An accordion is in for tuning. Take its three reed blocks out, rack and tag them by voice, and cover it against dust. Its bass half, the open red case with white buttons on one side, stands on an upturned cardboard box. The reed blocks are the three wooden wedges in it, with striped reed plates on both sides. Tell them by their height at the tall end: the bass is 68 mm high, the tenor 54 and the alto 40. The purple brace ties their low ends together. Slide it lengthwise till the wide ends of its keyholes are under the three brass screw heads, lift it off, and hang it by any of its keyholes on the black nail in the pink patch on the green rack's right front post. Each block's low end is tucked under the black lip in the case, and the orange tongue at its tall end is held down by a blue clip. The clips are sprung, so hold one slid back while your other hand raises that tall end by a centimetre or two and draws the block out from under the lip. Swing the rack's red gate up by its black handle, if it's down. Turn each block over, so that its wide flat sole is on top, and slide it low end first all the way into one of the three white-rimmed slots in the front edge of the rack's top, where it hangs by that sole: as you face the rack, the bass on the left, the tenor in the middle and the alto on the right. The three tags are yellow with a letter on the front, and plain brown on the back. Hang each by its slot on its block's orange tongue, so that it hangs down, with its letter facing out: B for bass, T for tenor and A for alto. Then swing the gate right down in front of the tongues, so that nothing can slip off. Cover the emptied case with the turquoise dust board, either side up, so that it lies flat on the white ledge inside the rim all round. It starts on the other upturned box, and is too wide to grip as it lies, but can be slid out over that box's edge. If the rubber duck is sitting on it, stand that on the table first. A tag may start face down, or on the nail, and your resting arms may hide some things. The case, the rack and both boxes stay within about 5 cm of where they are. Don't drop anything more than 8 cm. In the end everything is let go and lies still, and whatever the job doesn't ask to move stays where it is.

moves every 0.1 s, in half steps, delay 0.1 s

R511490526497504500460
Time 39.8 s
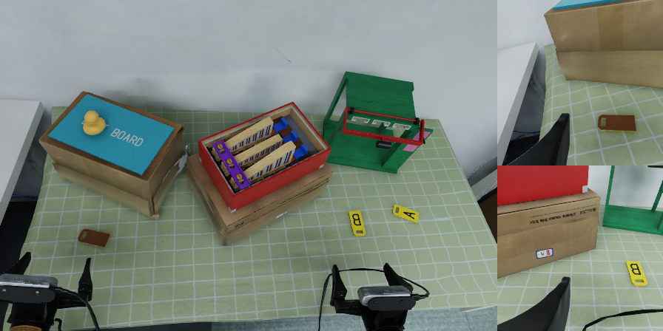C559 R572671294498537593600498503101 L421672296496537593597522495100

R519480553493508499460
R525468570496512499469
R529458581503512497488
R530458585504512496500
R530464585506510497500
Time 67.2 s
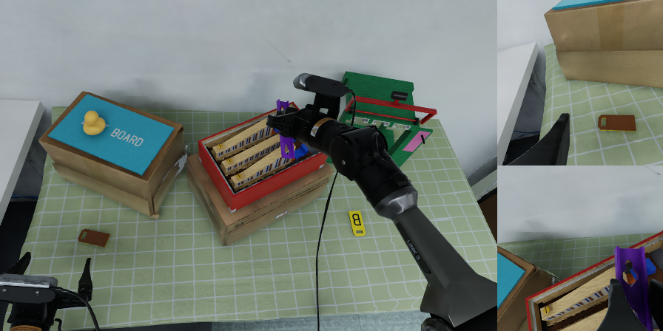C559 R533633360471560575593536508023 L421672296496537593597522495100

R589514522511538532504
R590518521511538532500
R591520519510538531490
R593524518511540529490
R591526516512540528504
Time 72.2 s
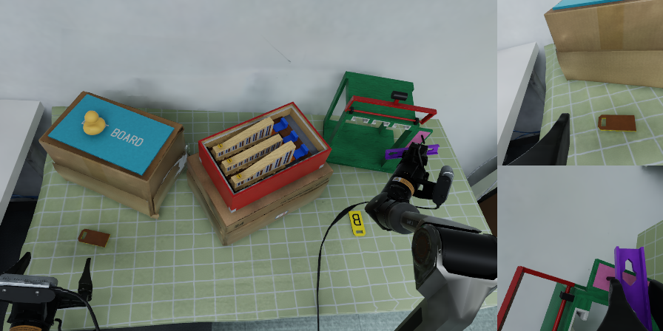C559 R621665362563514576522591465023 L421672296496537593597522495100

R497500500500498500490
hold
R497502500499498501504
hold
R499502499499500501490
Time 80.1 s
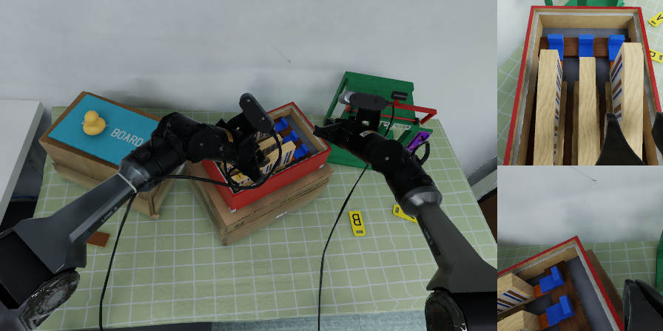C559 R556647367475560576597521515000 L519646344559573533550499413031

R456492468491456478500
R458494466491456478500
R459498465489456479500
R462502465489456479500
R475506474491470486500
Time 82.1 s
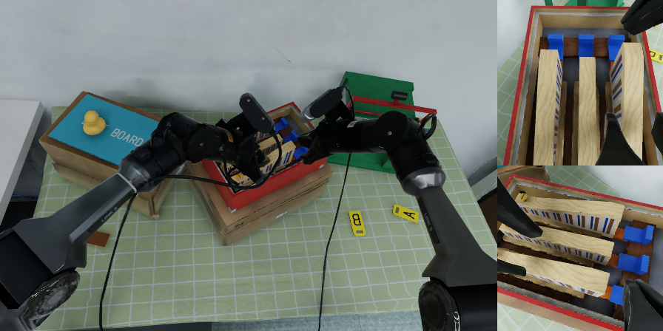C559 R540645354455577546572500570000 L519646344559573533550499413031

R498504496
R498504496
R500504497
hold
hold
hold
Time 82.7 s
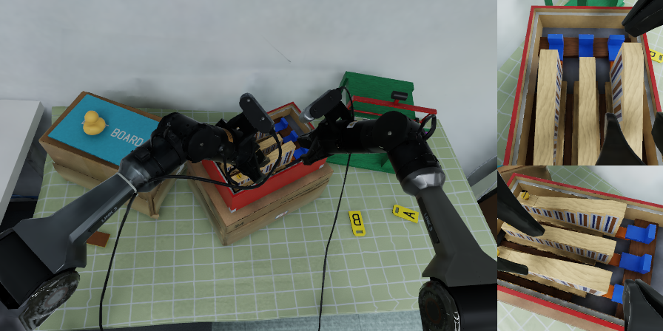C559 R540646353455577545572501570000 L519646344559573533550499413031

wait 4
R501522501 L506520497496502504500
R501542501 L513542495495504509500
R504556504503500497500 L514552494495504509500
R506554508 L510548495496502507500
R506540511 L503534500
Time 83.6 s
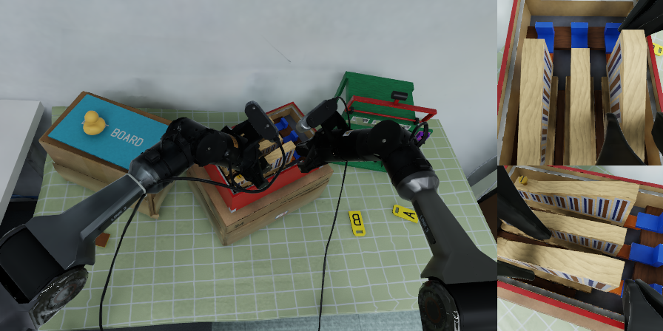C559 R540654352455578543571502570000 L521653342557577529548497412031

R512522514 L502526504
R518510516 L499524507
R519508515501504499500 L499520507
R523508516 L500512506
R526506516 L502506504
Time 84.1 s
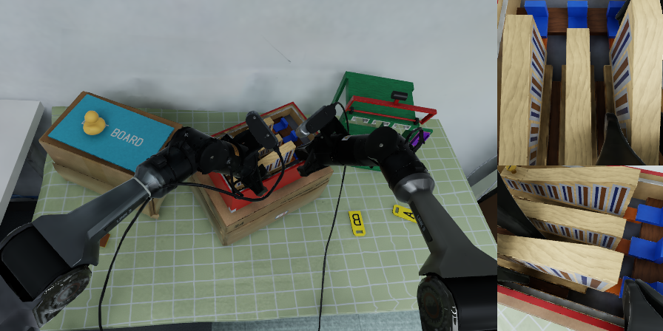C559 R541656353454577544571502570000 L521658343556577530548499413031

R526506516
R526506516
R525506515
R527506515
R526506516 L501502501500500500477
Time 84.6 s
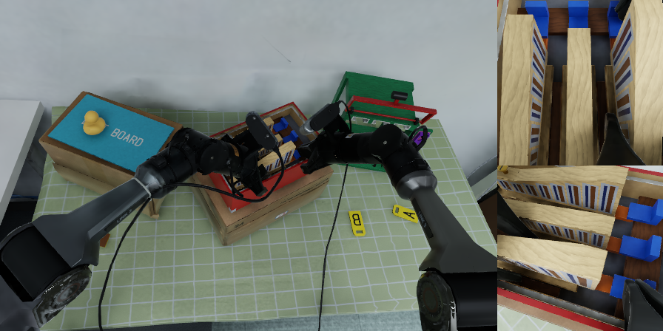C559 R543656355453577544571503570000 L521658343556577530548499412031

R525506515503502494500 L500502500500500500477
R523506513503502494500 L500500500500500500489
R523506513503502494500 L500498500500500500491
R523506513504502496500 L500498500500500500491
R523506513504504496500 L500498500500500500491
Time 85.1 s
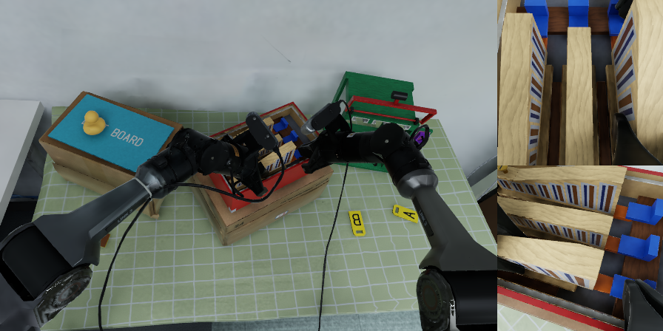C559 R543656355453577544571503570000 L521658343556577530548499413018

R519506512503504494500
R516506509
R512504508
R509504505
R509504505
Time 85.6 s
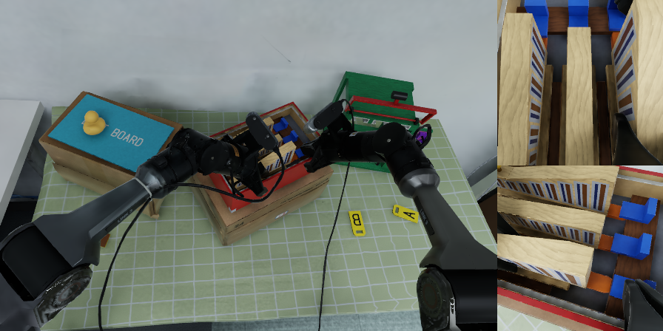C559 R545656356454577545571502570000 L521658343556577530548499413018

R509504505
R507504504
R507504504
R506504503
R503504503
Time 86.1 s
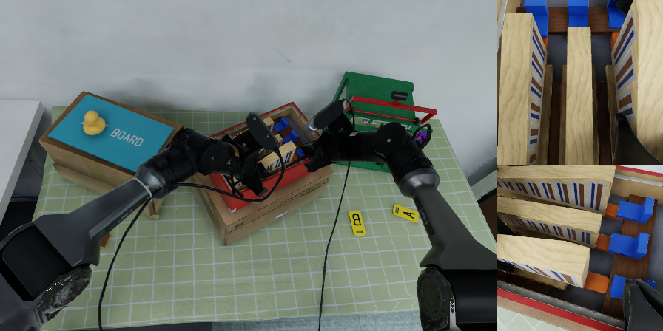C559 R545657356455577545572502569000 L521658343556577530548499413018

R503504503
R506504503
R509504505
R507504504 L496494502503500494490
R507504504 L493490505508498488490
R506504503 L492486503511498483490
R506504503 L493484502512498481490
R506504503 L494488503508498486490
R506504503 L494492503505498491490
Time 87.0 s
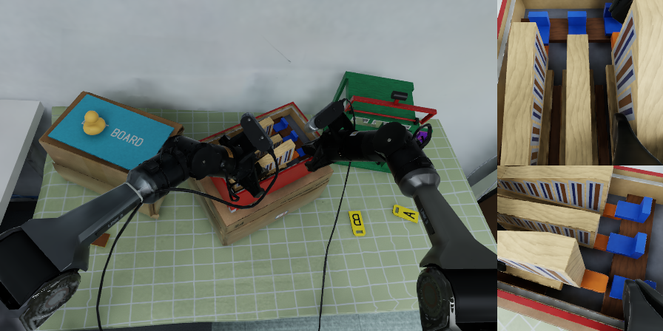C559 R545657356455577545572502569000 L520657342562571533548499412018

R496496496 L496496504
R484490491500498500500 L495496506
R495464482499500501500 L505496507
R505438474499502504500 L515494511
R506434473497502506500 L517494511
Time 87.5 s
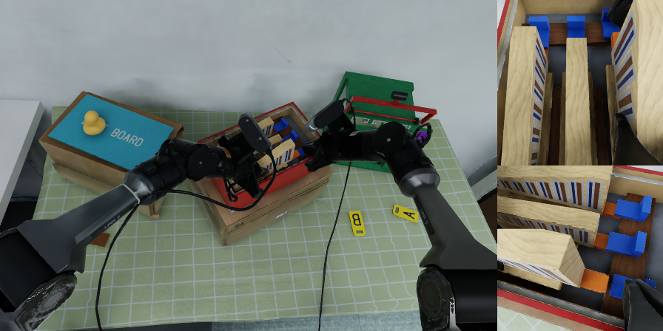C559 R546655355456578544573502569000 L521656342564570533547499412018

R491432459494510516500 L517470511501498496490
R468440440485516527500 L514446508503500494490
R446448423480516536500 L509426503507500495490
R434454415476518541500 L503412500513500495490
R429458412473516543540 L497430489525500499490
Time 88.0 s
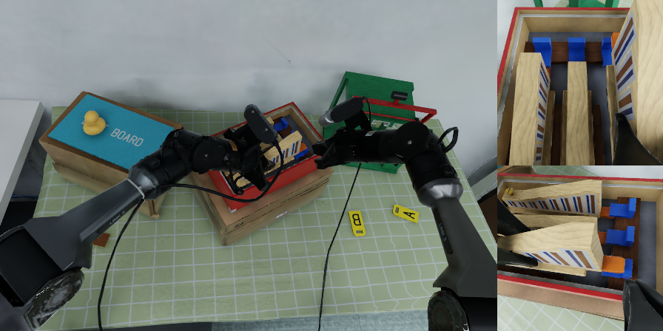C559 R547646348453576546581515557000 L524650344565568534548499412018

R426458412473516543540 L492442482537502501490
R422456411475516545538 L486454479547504502490
R422456411475516545519 L482460481551504504490
R423456410472514545506 L478462482552506502490
R423456410472512545500 L478458482552508499490
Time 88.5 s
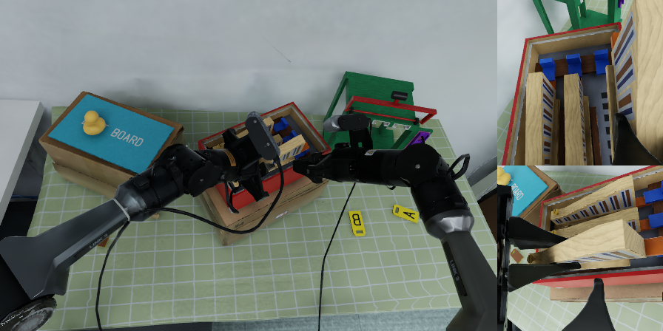C559 R538640335443570543582544537050 L521644339563561548543524413018

R424458408472512545500 L475456483554510498490
R426458407472512545500 L475454480554512495490
R430458408472510545500 L472454477554514495490
R434456409472510545500 L471454476554516495490
R437456412472510545500 L469454471554518495490
